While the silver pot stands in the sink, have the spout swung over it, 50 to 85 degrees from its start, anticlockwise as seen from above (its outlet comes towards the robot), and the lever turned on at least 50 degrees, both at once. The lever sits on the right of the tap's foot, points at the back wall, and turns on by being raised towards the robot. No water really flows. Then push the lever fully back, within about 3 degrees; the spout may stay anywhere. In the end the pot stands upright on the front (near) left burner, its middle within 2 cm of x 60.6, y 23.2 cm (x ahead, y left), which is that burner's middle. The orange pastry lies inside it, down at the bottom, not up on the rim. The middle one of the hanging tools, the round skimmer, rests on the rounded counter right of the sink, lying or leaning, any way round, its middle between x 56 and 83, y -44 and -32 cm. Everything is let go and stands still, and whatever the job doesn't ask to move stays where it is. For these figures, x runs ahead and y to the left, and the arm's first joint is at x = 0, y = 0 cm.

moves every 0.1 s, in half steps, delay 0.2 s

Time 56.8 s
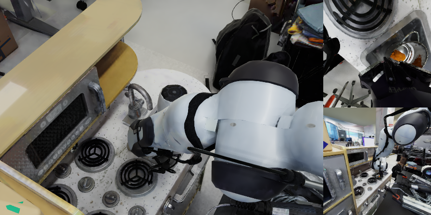C552 R510757402496599510461490591006e541609323

R503444492
R506408491
R507374493
R503356480500492498495
R502350464499486496495
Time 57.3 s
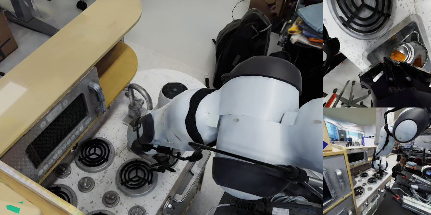C552 R509752402495599510461489591006e541605322

R490380437499476496495
R482412418499468494495
R485444422499468494495
R483462424501464492495e515452458
R480470428501462494495e514460466
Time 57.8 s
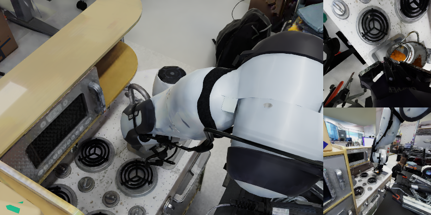C552 R504733394492599509450488586006e544589315

R482472442503466496495
R474470441503464496495
R468468440505458497495
R476472453505466497495
R474474451504464499495
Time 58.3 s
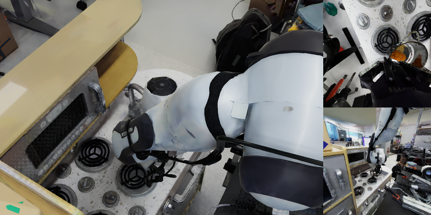C552 R497731380491599505431490572006e545584309

R474474449504458499495
R474476451504452499495
R472476453504448499495
R476478461504448499495
R479480470506448499495
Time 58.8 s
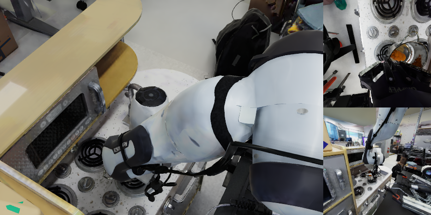C552 R489729369489599503414489550006e546582306

R483484481506448499495
R484486485504446499495
R484490489504446499495
R481490493502446498495
R479490494502448498495
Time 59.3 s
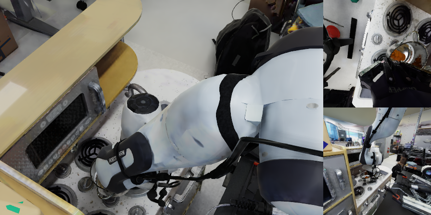C552 R484727361488599500402488518006e547580305

R479492494502448498495
R479492490502446498495e506494525
R482494489500446498495e506494525
R482494489500446498495
R483494491500448498495
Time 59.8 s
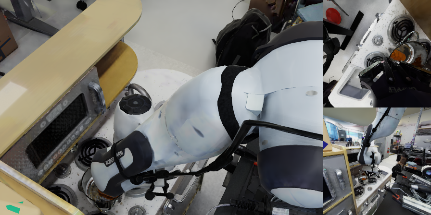C552 R479727358487599497402487484006e548579308

R484494489500446498495
R484496487501446496495
R486498485501446496495
R486498485501446496495
R486500485501446496495
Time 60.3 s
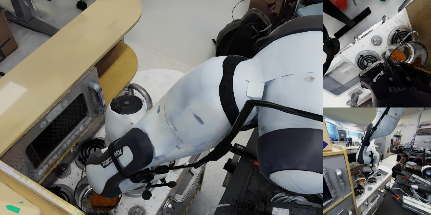C552 R474726354487599493414485451006e548579312

R486502487501446496495
R486502487501448494495
R486504489501448494495
R486508489501446494495
R484510489501446494495
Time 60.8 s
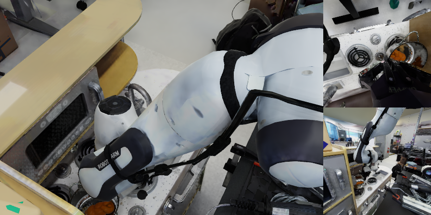C552 R470725349489599490436485425006e548579313

R489530494501456494495
R494546499503468494495
R499558504503476492495
R503556507503484492495
R504552511503490492495
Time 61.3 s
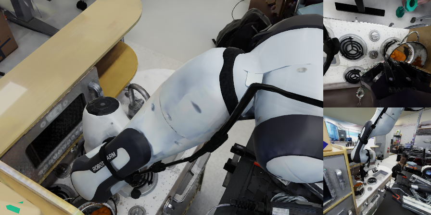C552 R466725345491599486460484410006e548581315

R504544513503494492495
R506540515505496493495
R506540515505498495495
R506540515505498495495
R506540515505500495495
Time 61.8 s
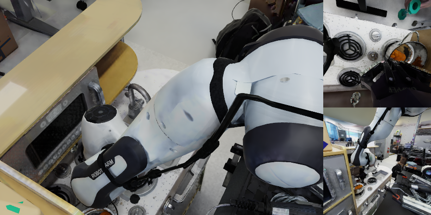C552 R465731345492599486465484408006e546585316

R506534515505500495495
R506528515505500495495
R506522515505500495495
R506520515505500495495
R506520515505500495495
